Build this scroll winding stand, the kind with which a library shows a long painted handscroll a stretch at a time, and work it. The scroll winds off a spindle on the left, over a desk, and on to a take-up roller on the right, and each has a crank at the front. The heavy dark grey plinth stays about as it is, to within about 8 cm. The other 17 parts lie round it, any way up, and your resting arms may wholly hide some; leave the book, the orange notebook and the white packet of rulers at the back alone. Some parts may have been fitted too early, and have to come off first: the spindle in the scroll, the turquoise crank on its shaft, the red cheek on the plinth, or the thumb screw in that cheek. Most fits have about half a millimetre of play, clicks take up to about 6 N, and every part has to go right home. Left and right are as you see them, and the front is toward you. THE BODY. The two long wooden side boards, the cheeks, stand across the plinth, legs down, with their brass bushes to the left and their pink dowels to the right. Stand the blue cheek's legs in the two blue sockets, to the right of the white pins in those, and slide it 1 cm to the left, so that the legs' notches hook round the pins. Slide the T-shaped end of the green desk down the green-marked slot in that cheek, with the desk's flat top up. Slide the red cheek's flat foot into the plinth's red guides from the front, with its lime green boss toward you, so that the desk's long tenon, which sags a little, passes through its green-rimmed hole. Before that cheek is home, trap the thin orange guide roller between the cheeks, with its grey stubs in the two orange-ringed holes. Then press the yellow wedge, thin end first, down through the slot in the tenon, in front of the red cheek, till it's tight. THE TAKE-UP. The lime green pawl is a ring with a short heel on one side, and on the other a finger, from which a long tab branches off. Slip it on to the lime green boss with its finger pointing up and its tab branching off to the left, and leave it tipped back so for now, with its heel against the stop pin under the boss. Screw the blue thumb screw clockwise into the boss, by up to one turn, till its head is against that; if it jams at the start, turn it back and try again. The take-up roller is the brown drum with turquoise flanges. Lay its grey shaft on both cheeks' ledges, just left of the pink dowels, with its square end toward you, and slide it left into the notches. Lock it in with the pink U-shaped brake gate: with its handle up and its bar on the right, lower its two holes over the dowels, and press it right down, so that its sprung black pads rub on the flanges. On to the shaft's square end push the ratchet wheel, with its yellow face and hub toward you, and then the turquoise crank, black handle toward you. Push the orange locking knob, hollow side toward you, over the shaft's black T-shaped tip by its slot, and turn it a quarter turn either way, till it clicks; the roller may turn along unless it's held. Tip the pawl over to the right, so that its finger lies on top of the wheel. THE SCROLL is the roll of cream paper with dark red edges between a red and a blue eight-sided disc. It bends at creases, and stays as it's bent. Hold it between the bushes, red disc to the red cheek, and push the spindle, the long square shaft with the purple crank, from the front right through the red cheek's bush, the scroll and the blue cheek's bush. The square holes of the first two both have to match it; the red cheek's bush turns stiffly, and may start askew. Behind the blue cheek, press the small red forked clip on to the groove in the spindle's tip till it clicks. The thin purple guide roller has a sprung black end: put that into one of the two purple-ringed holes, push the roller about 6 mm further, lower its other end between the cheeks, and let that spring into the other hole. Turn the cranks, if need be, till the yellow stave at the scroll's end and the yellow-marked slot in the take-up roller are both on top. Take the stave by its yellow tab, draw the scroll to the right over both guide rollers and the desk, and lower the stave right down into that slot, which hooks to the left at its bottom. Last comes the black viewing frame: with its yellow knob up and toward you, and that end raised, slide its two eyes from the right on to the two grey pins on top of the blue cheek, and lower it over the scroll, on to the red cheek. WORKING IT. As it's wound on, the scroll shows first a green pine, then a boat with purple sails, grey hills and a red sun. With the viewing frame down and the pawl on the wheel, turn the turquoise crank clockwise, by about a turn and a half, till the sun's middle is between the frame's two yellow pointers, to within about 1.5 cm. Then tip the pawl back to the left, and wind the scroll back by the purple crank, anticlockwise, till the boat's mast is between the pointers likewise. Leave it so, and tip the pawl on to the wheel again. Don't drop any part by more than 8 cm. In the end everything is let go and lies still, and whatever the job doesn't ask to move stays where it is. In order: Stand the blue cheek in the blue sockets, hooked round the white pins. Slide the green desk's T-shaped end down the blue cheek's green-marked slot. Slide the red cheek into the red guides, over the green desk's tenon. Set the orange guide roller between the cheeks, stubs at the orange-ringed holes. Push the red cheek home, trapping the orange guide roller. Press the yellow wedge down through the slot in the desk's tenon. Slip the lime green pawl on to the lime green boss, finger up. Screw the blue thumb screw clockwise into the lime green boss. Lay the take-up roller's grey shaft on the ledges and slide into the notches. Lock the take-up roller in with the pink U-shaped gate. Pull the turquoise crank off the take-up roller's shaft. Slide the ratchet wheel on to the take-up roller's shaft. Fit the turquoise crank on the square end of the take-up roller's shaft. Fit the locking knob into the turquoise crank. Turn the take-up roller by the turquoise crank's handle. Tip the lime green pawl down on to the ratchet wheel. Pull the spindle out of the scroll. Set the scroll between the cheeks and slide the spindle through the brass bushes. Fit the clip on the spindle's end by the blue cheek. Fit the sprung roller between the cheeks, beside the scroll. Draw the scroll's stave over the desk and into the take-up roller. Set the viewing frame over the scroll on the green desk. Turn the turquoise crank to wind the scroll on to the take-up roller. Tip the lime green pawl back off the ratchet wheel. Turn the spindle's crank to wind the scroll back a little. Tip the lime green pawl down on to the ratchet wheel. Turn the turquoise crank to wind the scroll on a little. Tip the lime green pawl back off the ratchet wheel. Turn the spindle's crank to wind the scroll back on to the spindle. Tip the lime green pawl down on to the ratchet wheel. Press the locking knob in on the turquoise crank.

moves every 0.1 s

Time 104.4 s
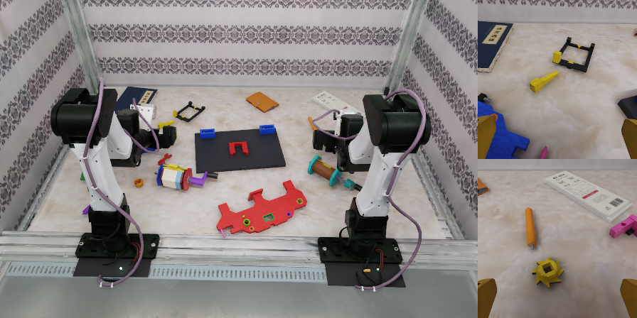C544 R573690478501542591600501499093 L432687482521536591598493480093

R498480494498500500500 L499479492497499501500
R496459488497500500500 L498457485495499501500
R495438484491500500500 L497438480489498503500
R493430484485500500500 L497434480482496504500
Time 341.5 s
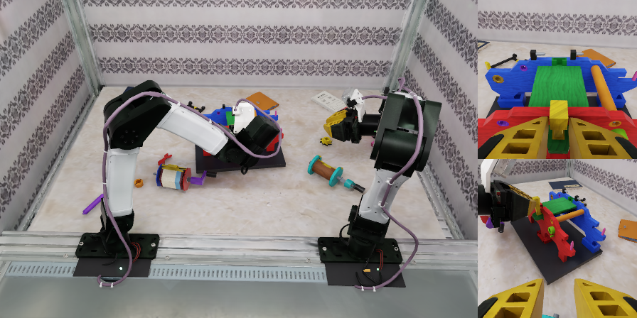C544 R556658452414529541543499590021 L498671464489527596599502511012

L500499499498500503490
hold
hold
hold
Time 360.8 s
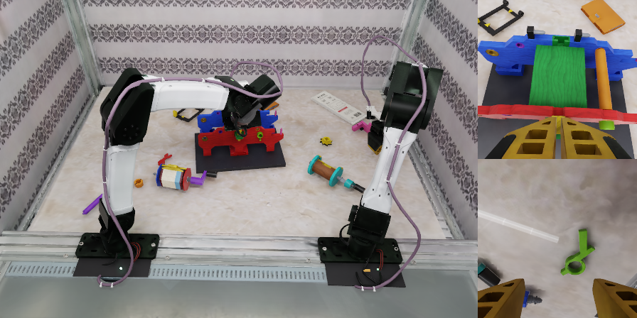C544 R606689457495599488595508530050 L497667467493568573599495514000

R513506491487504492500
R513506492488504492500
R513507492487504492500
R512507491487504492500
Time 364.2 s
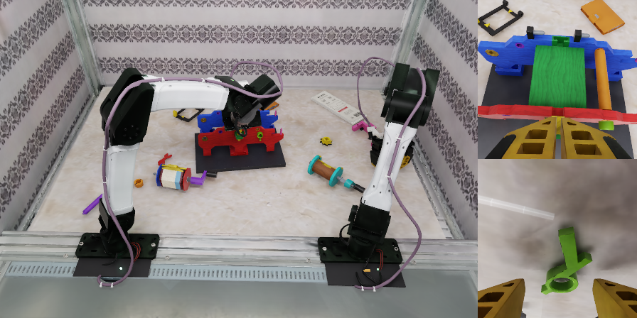C544 R611702451505596471597502523050 L497667467493568573599495514000

R501507496
R502507497
R502507497
R502505499
R501504500
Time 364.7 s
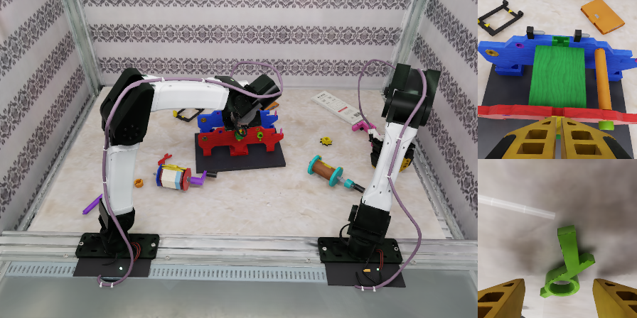C544 R612704450504596471597502522050 L497667467493568573599495514000

R500502501
hold
hold
hold
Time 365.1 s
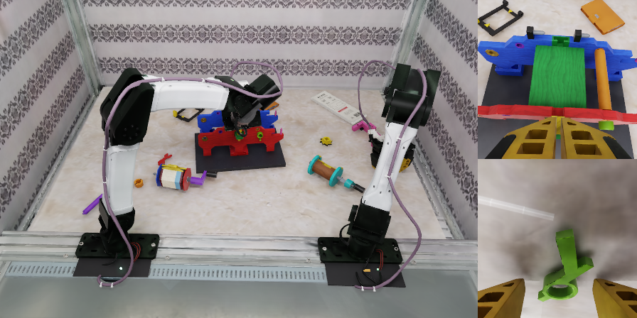C544 R612704450505596471597502523050 L497667467493568573599495514000

hold
R499500500500500501460
R500500500500500501460
R500499500500500500469
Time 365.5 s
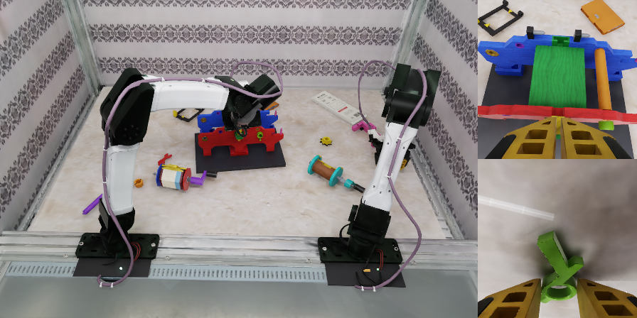C544 R612704450505596471597502523025 L497667467493568573599495514000

R500499500500500500477
R499499500500500500477
R499499500500500500477
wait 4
R500497500 L489495497503507499500
R500494500 L477489494506514498500
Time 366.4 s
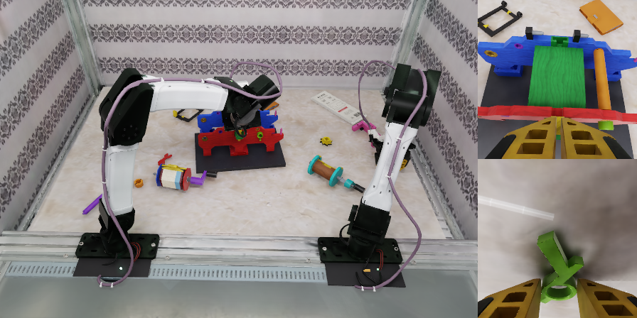C544 R612704450504596471597502523025 L496667466495567574599496511000

R500491500 L467484490508521498500
R499488500 L467474493510524495500
R499486500 L473473496511526494500
R500483500 L477479495511529495500
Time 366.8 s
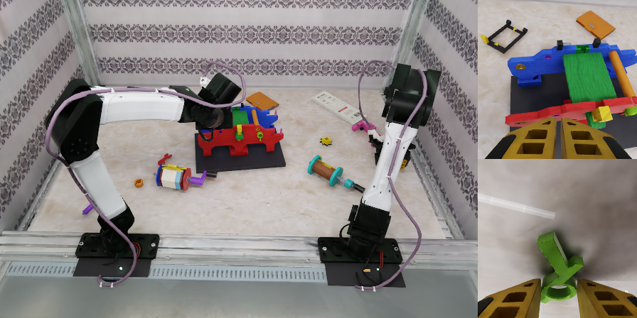C544 R612704450504595470597503523025 L481661462510560579599492493000

R501481502 L479485493510530496500
R501479503 L480487492511532497500
R499476503 L482488490511533497500
R498473502 L483489488512534496500
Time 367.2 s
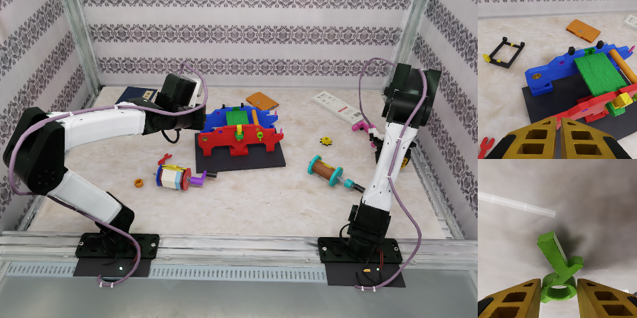C544 R612702450503595469597504523025 L468658461529553580595491471000

R486467503508500499490 L487492487511533496500
R474462505516500499490 L492494485511533497500
R470464505517500500490 L501495486509529497500
R464469506520500500490 L502496485509528497500
